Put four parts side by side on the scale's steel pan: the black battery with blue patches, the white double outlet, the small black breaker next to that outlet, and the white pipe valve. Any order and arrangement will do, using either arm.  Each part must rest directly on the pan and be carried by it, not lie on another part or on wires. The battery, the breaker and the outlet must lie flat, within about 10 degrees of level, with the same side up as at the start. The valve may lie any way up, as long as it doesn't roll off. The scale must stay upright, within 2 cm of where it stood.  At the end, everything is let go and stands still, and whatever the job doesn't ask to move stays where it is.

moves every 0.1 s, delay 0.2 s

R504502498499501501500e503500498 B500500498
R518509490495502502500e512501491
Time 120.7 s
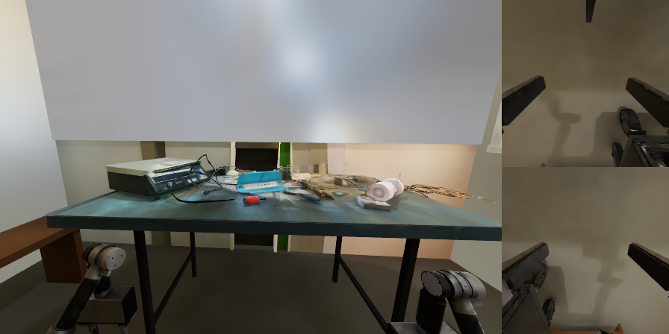C511 R608659332500600497600500500082e619653280 L395655355500600501600500499082e390646296 E500512

R535516480491504505500e523502482
R552521469487506508500e533502472
R566522459486508510500e542499465
R575518450486511512500e549495457
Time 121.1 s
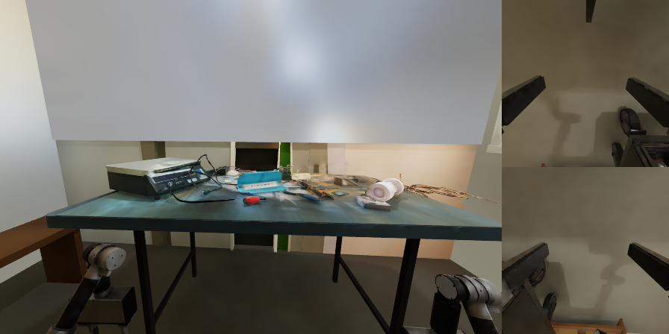C511 R618663327494599489600506495082e625653275 L395655355500600501600500499082e390646296 E500512

R582511443488512514500e555489452
R587499438491513515500e558481449
R588485435495514515500e559473448
R587471436500513515500e558464448
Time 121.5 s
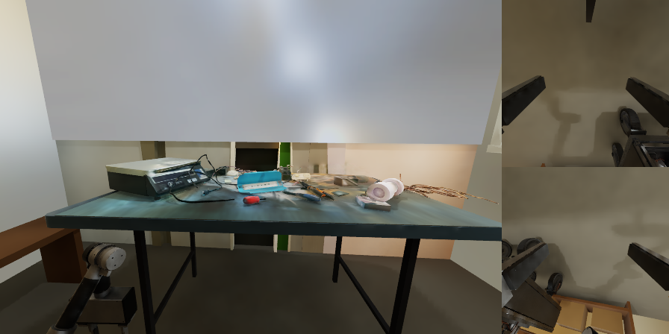C511 R649669306471592475595524479082e645650257 L395655355500600501600500499082e390646296 E500512

R582457441505512513500e555456452
R575444448509511510500e551450457
R566435457512508507500e545446463
R555430466514505505500e539444471
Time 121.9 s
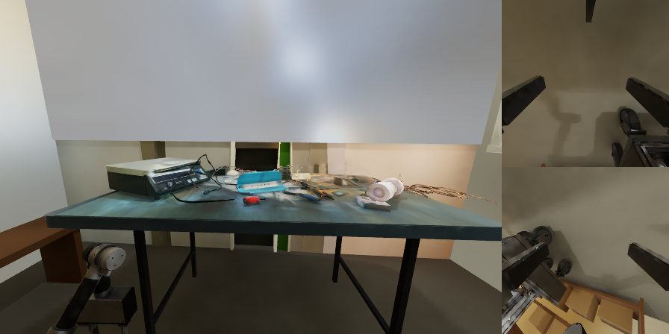C511 R683656281448584486582545464082e667635237 L395655355500600501600500499082e390646296 E500512

R544431475515503504500e532446478
R534435483515501502500e526451485
R525444489512499500500e519458490
R516458493509499500500e514468494
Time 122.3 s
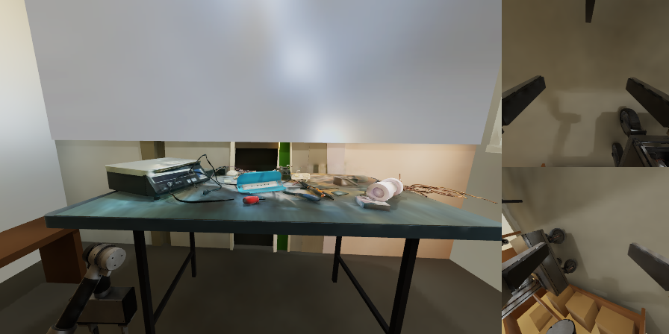C511 R704629268441580508576559471082e682614226 L395655355500600501600500499082e390646296 E500512

R508474497505499500500e508481497
R503489499e503491500
R501496499
hold
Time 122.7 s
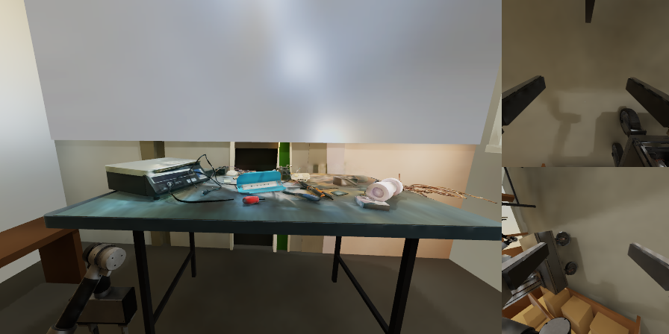C511 R710614266441579517576562479082e687603223 L395655355500600501600500499082e390646296 E500512

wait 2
L497501499e498500499
L487505496498498500500e490500496
L474510492496496501500e480501493
L460513487494494501500e470500488
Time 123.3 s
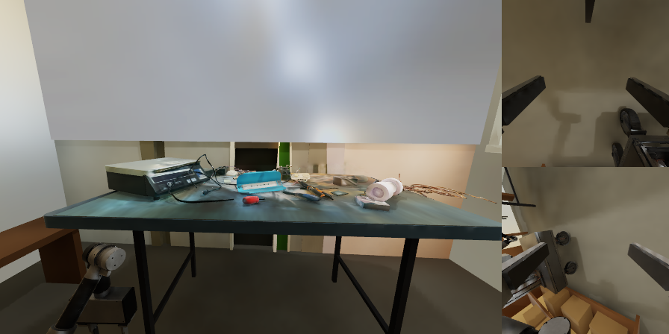C511 R710613266441579517576562479082e687603223 L395655355500600501600500499082e388646296 E500512

L448515482493492501500e461499483
L437515477492490502500e453497479
L427512470492488502500e447493474
L419506465492486502500e442488470
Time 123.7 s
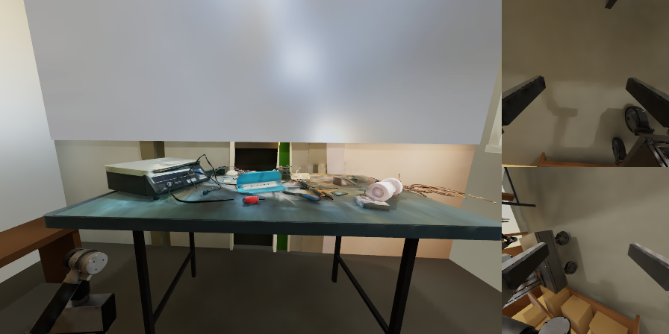C511 R710613266441579517576562479082e687603223 L377661349499600492600502508082e375646290 E500512

L414498461492485502500e438481467
L410488458494484502500e436473464
L409476456496483503500e436465461
L411463455498483503500e437456461
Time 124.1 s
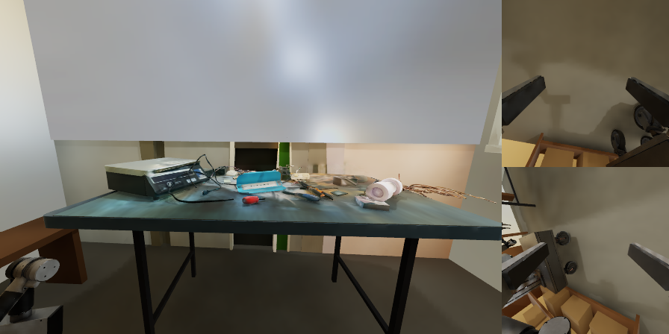C511 R710613266441579517576562479082e687603223 L343662335500598481596506528082e351639278 E500512

L415450457500483503500e441448461
L422436460502484504500e446439463
L431423466505486505500e452432466
L442412473508488506500e460426470
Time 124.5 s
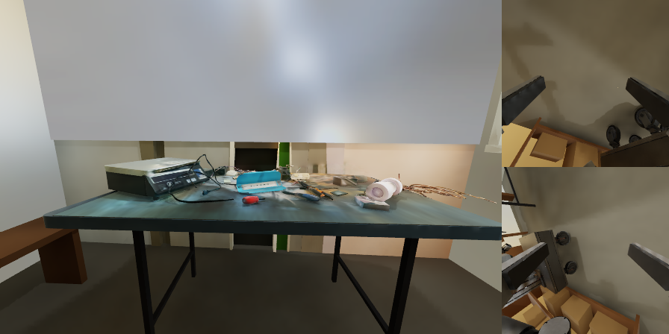C511 R710613266441579517576562479082e687603223 L307645318502598479586509550082e325620263 E500512

L455402480509491506500e468421474
L470395488510494506500e476417480
L484391497512497507500e485416485
L499391504512500507500e494417491
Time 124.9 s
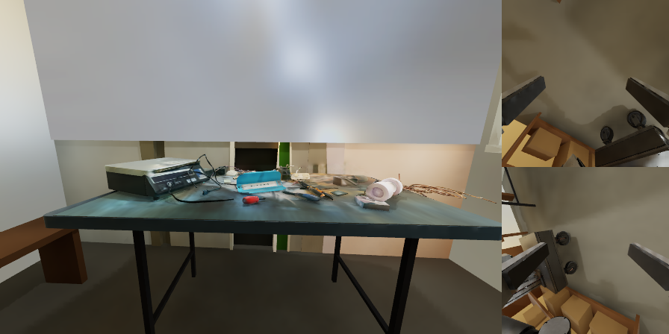C511 R710613266441579517576562479082e687603223 L286608308498600491577507563082e310590251 E500512

L515393511512503506500e501420497
L528398516511506506500e508424502
L539406519510508506500e513429505
L548415520510509506500e518436508
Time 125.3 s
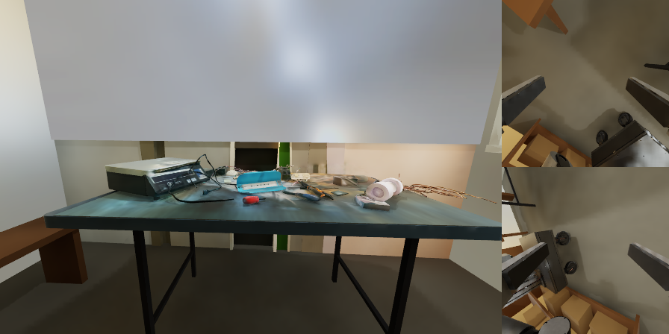C511 R710613266441579517576562479082e687603223 L288564311491599509578502563082e307556248 E500512

L553426521508510505500e520443511
L555437520506511504500e522449512
L554449518505511504500e522457512
L549459514504510503500e520466511
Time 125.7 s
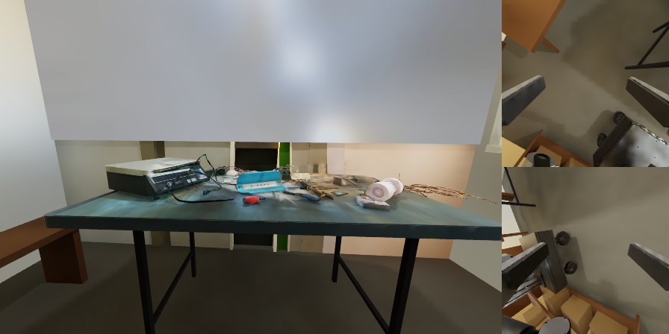C511 R710613266441579517576562479082e687603223 L308530319487596524586499551082e314531251 E500512

L541470511502508502500e517474510
L531479508501506501500e513481508
L518489504501503501500e507490505
L507496502e502497501
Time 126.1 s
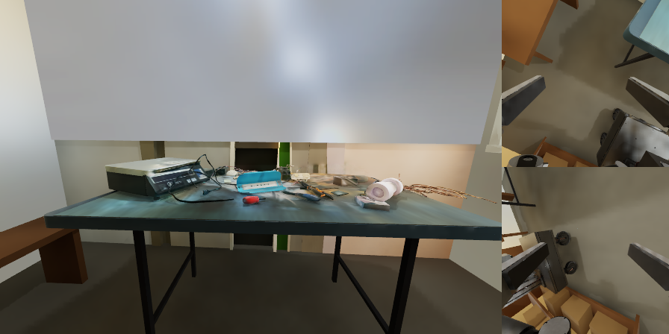C511 R710613266441579517576562479082e687603223 L327514324487594530592500539082e322517255 E500512

hold
hold
hold
hold
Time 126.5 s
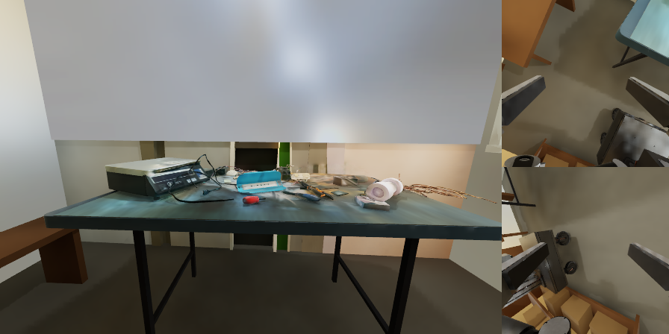C511 R710613266441579517576562479082e687602224 L330512325487594532593500538082e324514256 E500512

R492484509501500498488 L517484507500502500500
R484467519501500497488 L534468515500503500500
R482461523502499496500 L541463518500504501500
R482460522502499495500e507479505 L541463518500504501500
R482460521501499495500e508474499 L541463518500504500500
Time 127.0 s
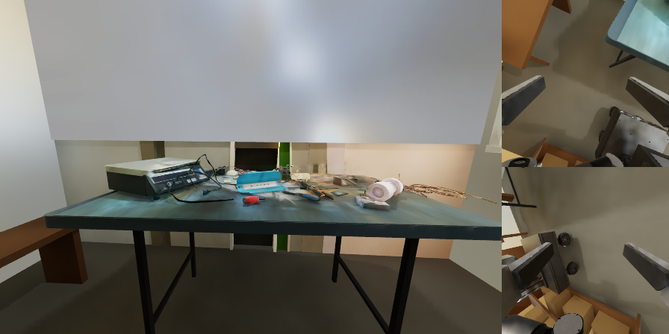C511 R706605270442580517577560479071e688600227 L339504329488594532594500535082e331507259 E500512

R482462520500499496500 L541463519500504500500
R483461521501499496500 L541463519501503500500
R482461521501499495500 L542463519501503501500
R482461521501500495500 L542463518500504501500
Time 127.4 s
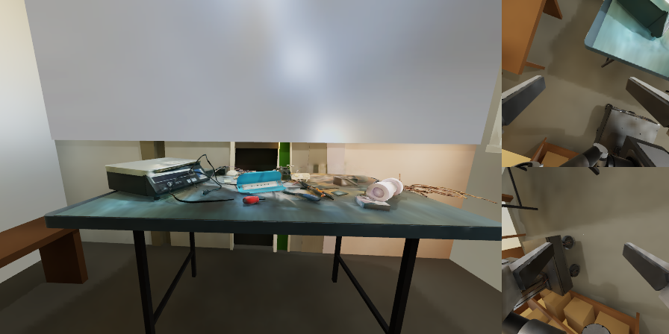C511 R698588280447583518581556482071e692590228 L356488336490594533596499529082e351492266 E500512

R482461521501500495500 L542464519500504500500
R482461521501499495500 L543464519500503500500
R482461520500499496500 L546467519504502502500
R490476511 L525476512499501501500
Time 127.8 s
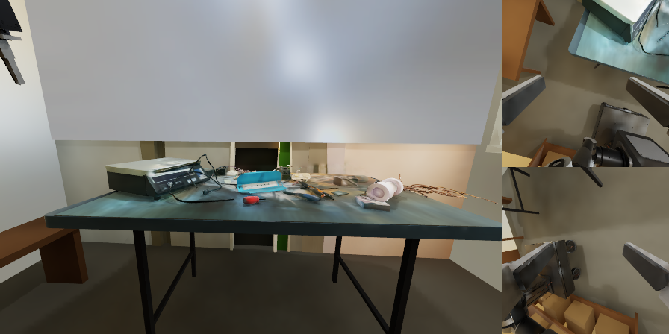C511 R690571290452586520585551484071e694575228 L373473343493594535597499523082e381481277 E500512

R490476512500500497500 L524477510500502500500
R492482509 L516482509499502499500
R490476511500500497500 L524478510500503500500
R492483509 L517482508499501500500
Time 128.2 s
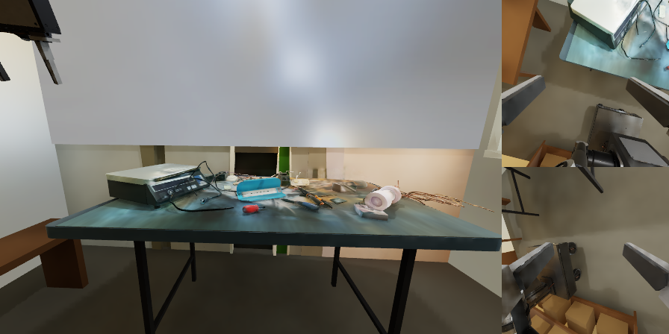C511 R684571294456587521587547484071e693571226 L384473348493593536598500520082e395482282 E500512

R489475512501499497500 L524477509501502501500e517474500
R492482509 L517482509499502500500
R490475511500500498500 L520477508501501501500
R492482509 L516482509499501500500
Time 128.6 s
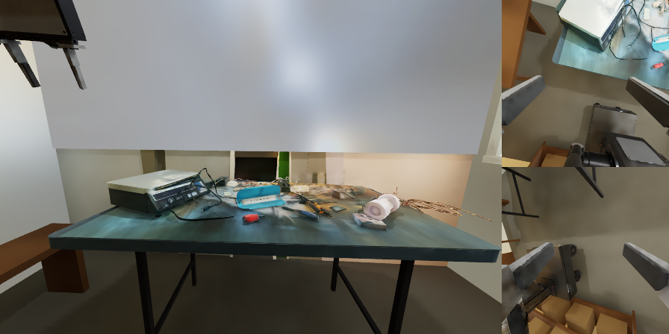C511 R681570302459589521588544486071e694568230 L394473353494593536598499518082e400481284 E500512

R490476512500499497500 L524478510501502501500
R492483509 L517482509499502500500
R489475512500500497500 L524478509501503500500
R492482509 L517482509499501500500
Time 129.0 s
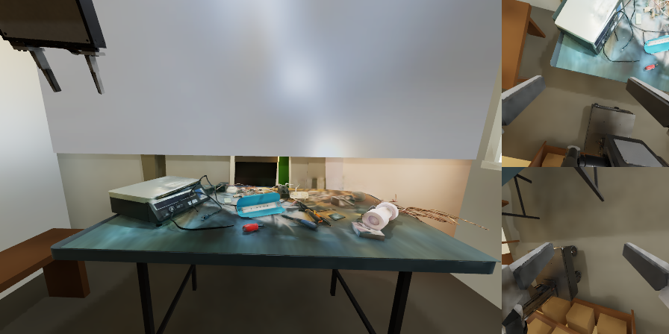C510 R677568303461590521590542486071e694563226 L402472353494593537599500515082e405479282 E500512

R490476511500500497500 L524478509501502500500e518475499
R493483509 L517482509499502500500e514476501
R489475512501499498500 L518476508502500502500
R492482509 L516482508499501500500
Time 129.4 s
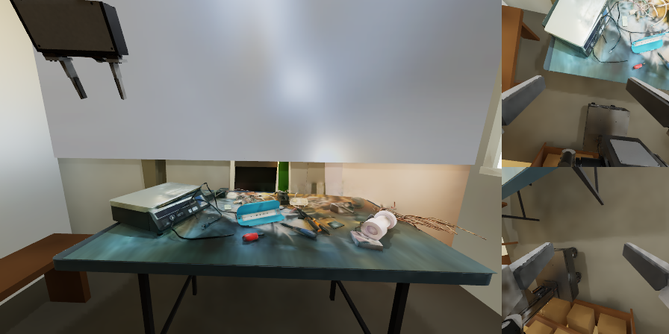C510 R673573311464591522591539487071e694564229 L411477359497593537599499512082e410483285 E500512

R490476512500500497500 L524479509501503500500
R492482509 L517482509499502500500
R489475511500499497500 L524478509502502500500e519477501
R492482509 L517481509498501500500e517478504
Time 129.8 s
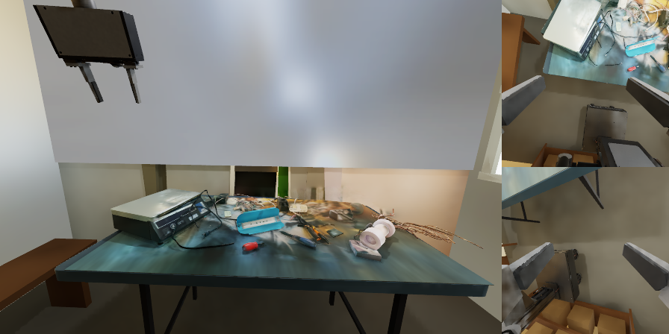C510 R672575314466591523592537487071e697562229 L422480362497592538600499509082e418485287 E500512

R490476512501500497500 L519477509502501501500
R492483509 L515481508500501501500
R497492502 L507490503496500501500
R492482508500500499500 L517483508501501500500
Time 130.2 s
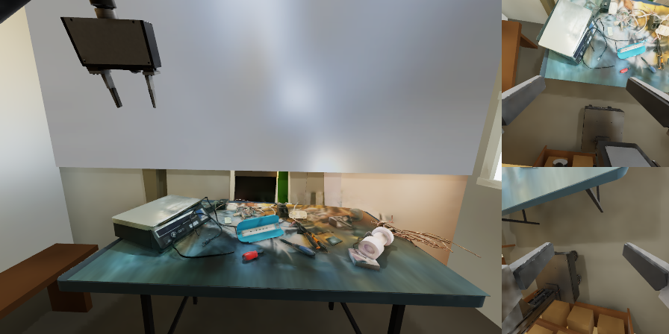C510 R665574321469592524593534489071e694556231 L427480365498592540600499507082e420484287 E500512

R492482509 L517483509499501500500e510481506
R490476512500499497500 L523479509502503500500
R492482509 L516482508500502500500
R497492503 L507491503496500501500
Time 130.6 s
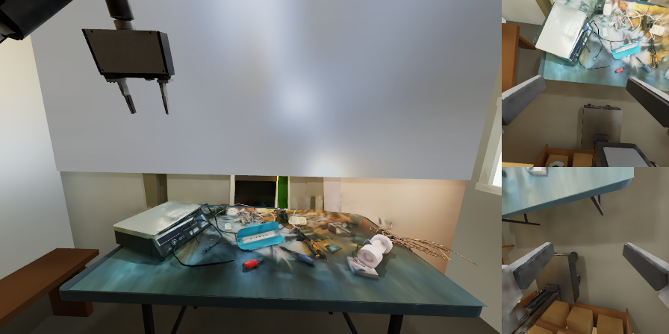C510 R661579323471593524594532488071e692556231 L433484369499592539600499504082e422486290 E500512

R493483509500500499500 L517483508501501500500
R492482509 L518482508499502500500
R489475512500500497500 L523479509502503500500
R492482508 L517483508501501500500
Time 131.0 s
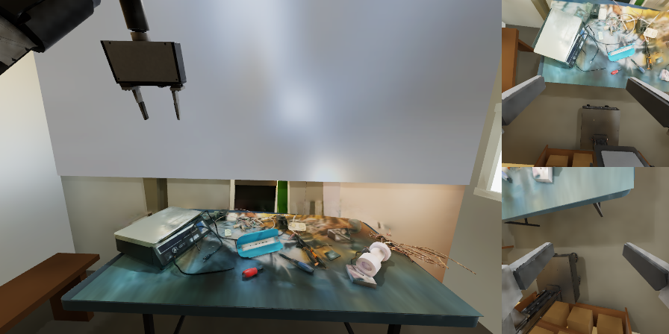C511 R661583323473593525595531489071e695555227 L442489369500592539600500502082e428489288 E500512

R497492502 L508491503496500501500
R493483509500500499500 L517483508500502500500
R492482509 L517483509499502500500
R497492503 L507492503497500501500
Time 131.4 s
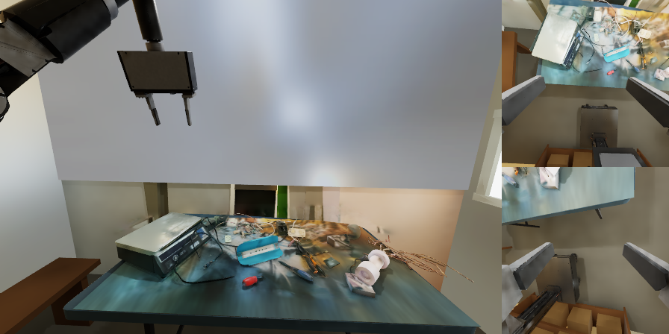C510 R656583330475594525595528489071e692550233 L446489375500592539600500500082e429488293 E500512

L500497501
Re500504501
Re500506502
hold
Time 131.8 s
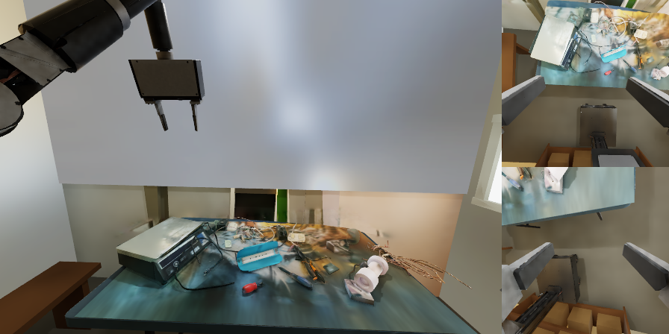C510 R653590331476594525595527489071e690553233 L448496377500592538600500499082e429493294 E500512

hold
hold
hold
E500652
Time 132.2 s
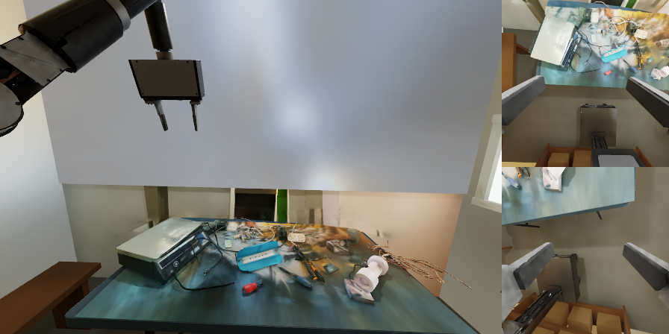C510 R653591331476594525595527488071e691554233 L448496377500592538600500499082e429493294 E500514

E500652
E500610
E500540
E500506
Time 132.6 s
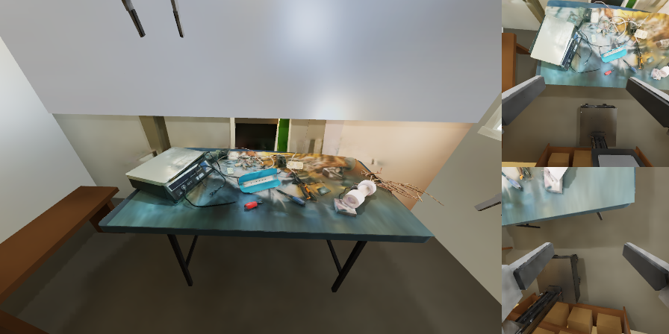C533 R657584325476594525595528489071e695548228 L452490370500592538600500500082e433487287 E500535

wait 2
B505500501
B509500502
B514501502
B518501502
B519501502
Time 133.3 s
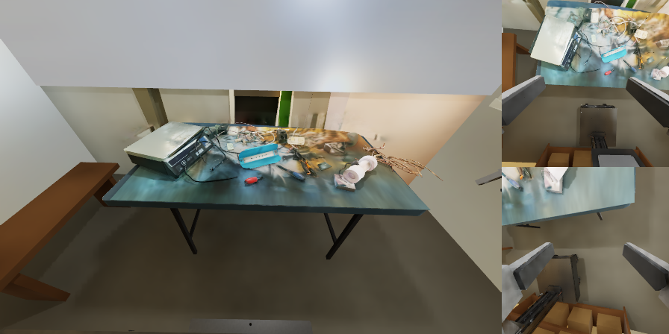C540 R660583326476594525595528488071e698547228 L455489372500592538600500499082e436486289 E500542

B520501503
B519502503
B519502503
B519502503
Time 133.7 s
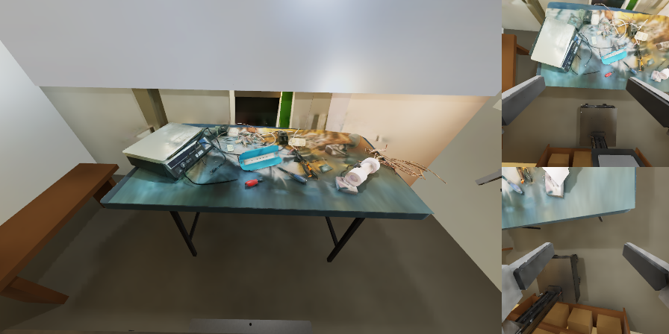C541 R650585328476594525596528490071e689549231 L445491372500592538600500500082e427488289 E500542

B520502503
B520502503
B520502503
B515501502
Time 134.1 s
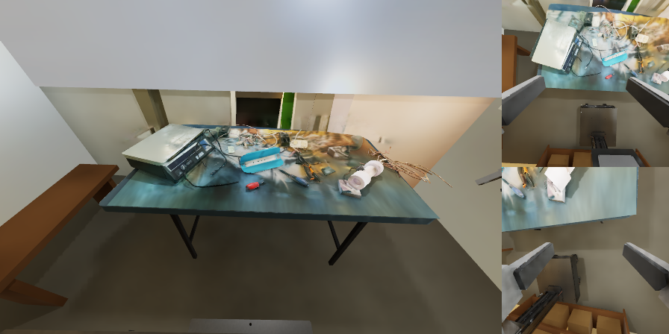C541 R651586328476594525595528489071e690550230 L446492372500592538600500500082e428489289 E500542

B510501501
B506501501
hold
hold
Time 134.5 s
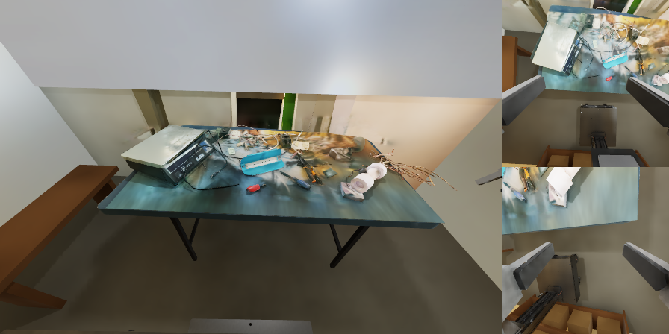C540 R655581321476594525595528488071e692545223 L450487367501592538600500499082e431484285 E500542

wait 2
R500500502e500499501
R498501509500502502500e499495505
R496503518499505505500e498490511
R494507527497507507500e497487518
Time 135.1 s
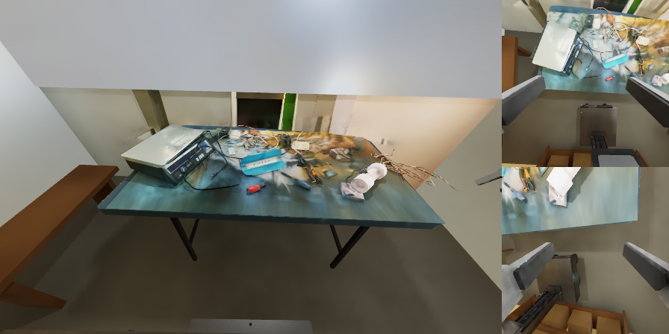C540 R655581322476594525595528487071e692544224 L450487367501592538600500499082e431484285 E500542

R492511536496508509500e496485526
R491516542495510510500e495486531
R490522548495512511500e494490536
R488529552495513512500e492495540
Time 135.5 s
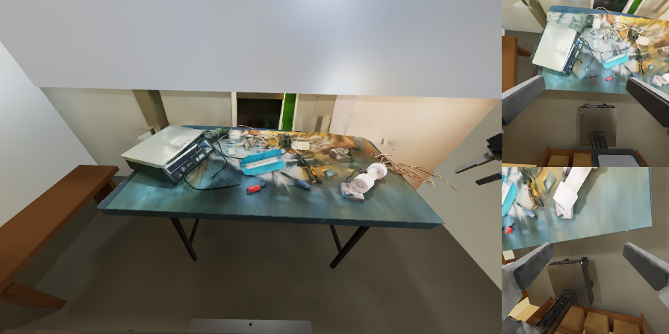C540 R652584335467591526589539476071e691540232 L450487367501592538600500499082e431484285 E500542

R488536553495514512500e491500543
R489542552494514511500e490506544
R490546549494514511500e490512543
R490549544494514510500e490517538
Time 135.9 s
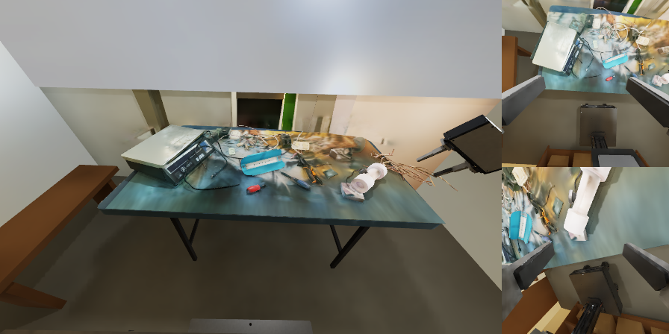C540 R648596357457586528574552457070e688539248 L450487367500593538600500499082e431484285 E500542

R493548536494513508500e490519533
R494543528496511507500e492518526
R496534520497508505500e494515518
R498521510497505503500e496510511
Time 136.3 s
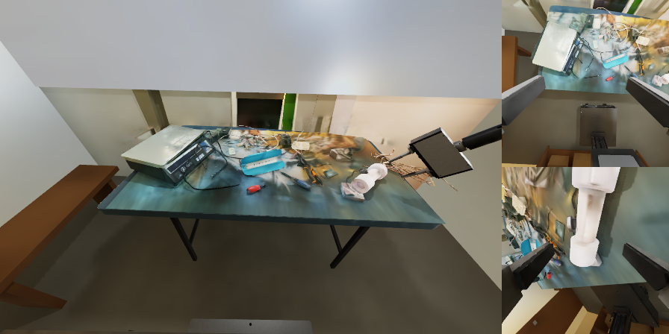C540 R645615375451581532555558440070e685545262 L450487367500593538600500499082e431484285 E500542

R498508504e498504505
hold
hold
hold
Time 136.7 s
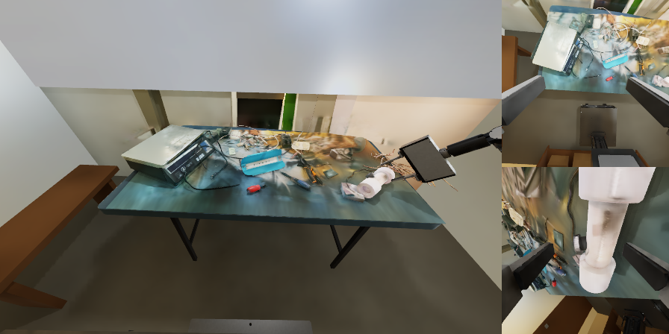C540 R644622379450580533549558435070e683548267 L450487367500593538600500499082e431484285 E500542

hold
R509500497e502502496
R525501492500502500500e507506488
R529500491e508507485
R516500494e504503491
R504500499
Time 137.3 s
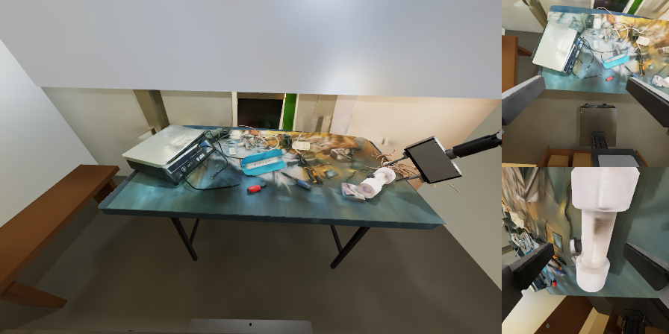C540 R650622378450580534547558434070e684550265 L450487367500593538600500499082e431484285 E500542

hold
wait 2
R491514506e498504506
R474542516e491515520
R469550515e489519523
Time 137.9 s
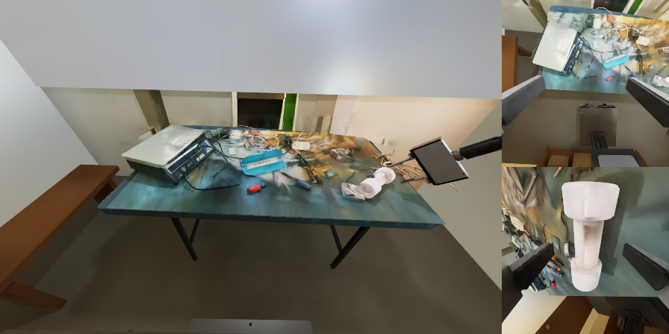C540 R652623377450579535547558433070e685551264 L450487367501593538600500499082e431484285 E500542

R482528505e494510512
R494507500
hold
hold
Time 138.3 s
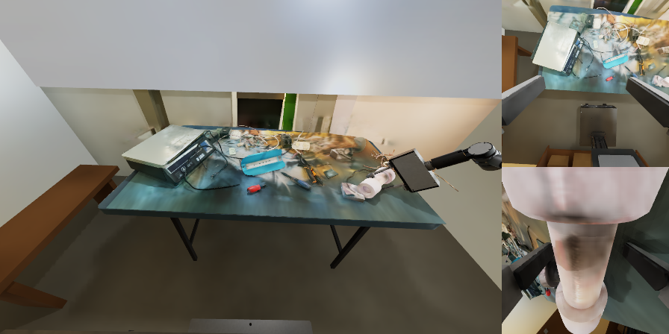C540 R644638381450580533547557433070e682556270 L450487367500593538600500499082e431484285 E500542

hold
R500499500500500500460
R500499500500500500460
R500499501500499499460
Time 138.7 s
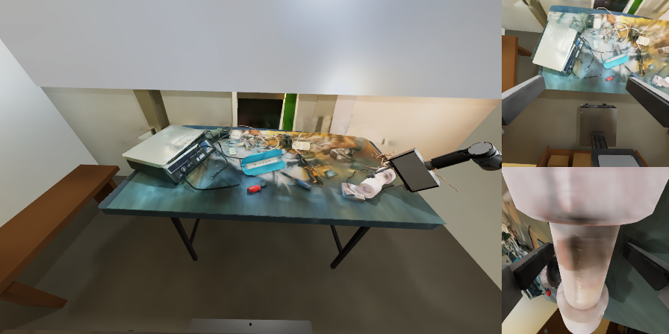C540 R644638382450580534547558433059e682556270 L450487367500593538600500499082e431484285 E500542

R500500500500499500460
R500500500501500500460
R500475500
R500451500
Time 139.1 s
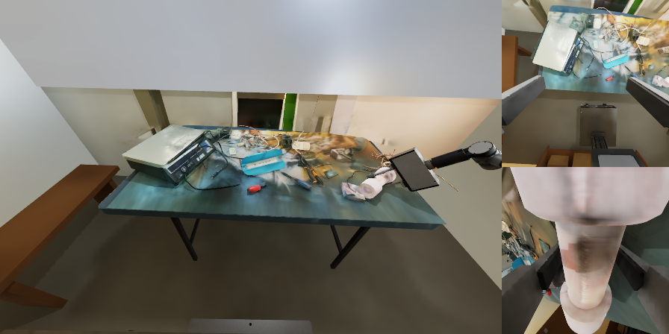C540 R644637382450580534547558434047e682555270 L450487367500593538600500499082e431484285 E500542

R500439503
R501440502
R501439502
R500439502
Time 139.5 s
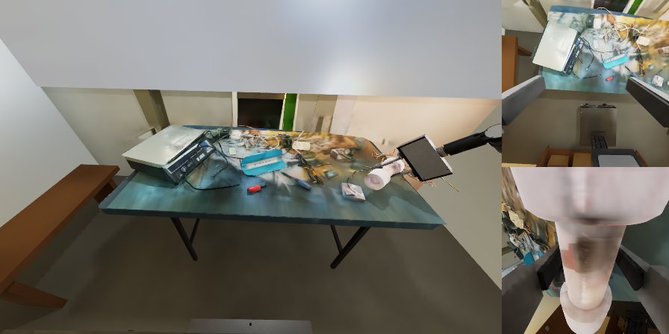C540 R644620381451580533548557434047e683549268 L450487367500593538600500499082e431484285 E500542

R499439502
R499440502
R500464502
R500488503
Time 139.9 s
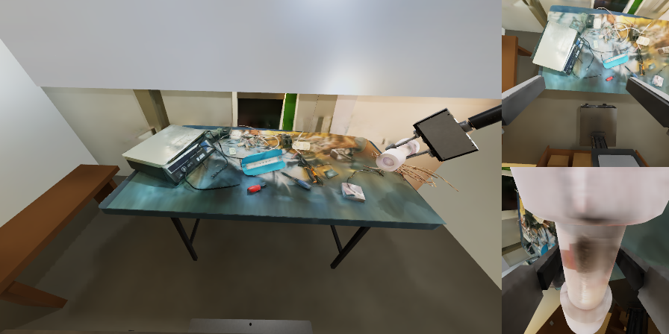C540 R644595381451580533548557433047e682542268 L450487367500593538600500499082e431484285 E500542

hold
hold
hold
hold
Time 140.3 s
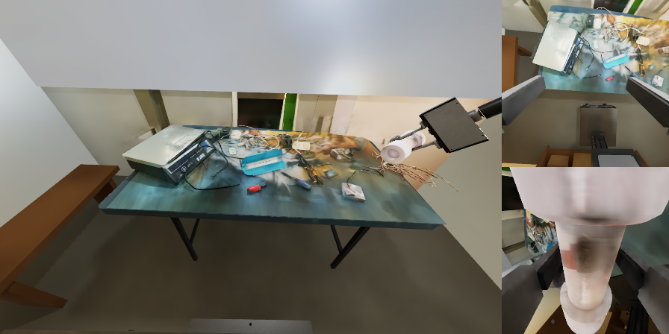C540 R644590381451580534548557434047e681540268 L450487367500593538600500499082e431484285 E500542

B507501501
B512501501
B517502502
B520502502
B521502503
B521502503
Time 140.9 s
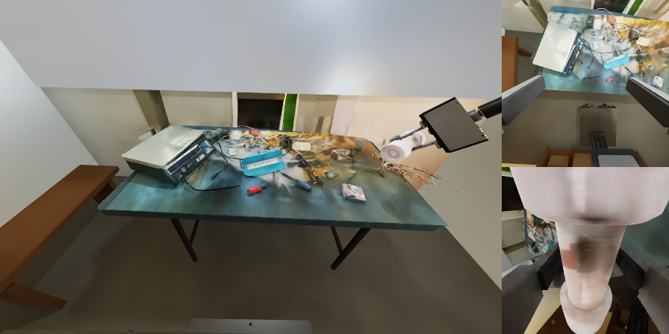C541 R642590383450580533549557434047e680540270 L448487367500593538600500500082e429484285 E500542

B521502503
B521502503
B521502503
B521502503
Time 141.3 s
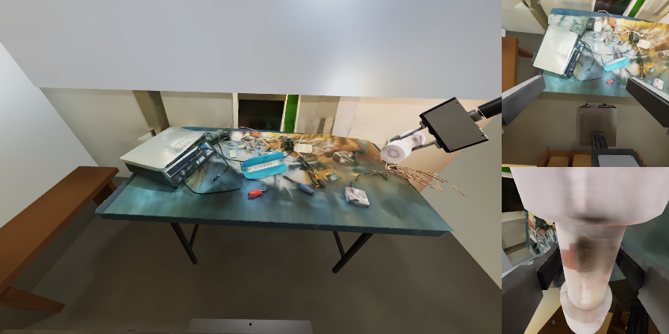C541 R644590384451580534548558434047e680540271 L450488371501593538600500499082e430484288 E500542

B521502503
B521502503
B521502503
B521502504
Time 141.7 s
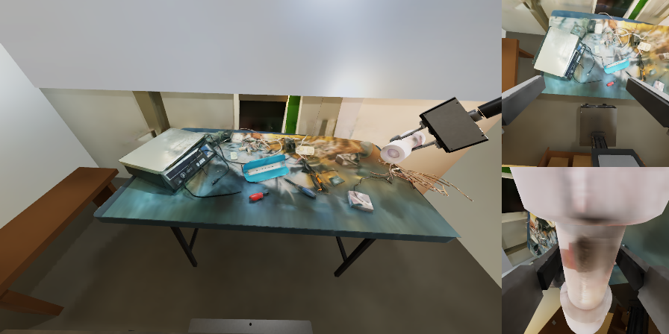C540 R644588387451580534548558434047e681538274 L450485373500593538600500499082e430482290 E500542

B521502503
B521502503
B521502503
B521502503
